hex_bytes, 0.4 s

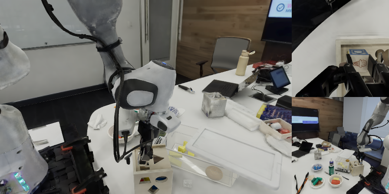R -18 471 463, -20 98 -2, -9 0 100, 29. Camera 645, -1 44 90, 100 1 0

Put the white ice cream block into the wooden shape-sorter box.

7AE7F88647BB835837FFF
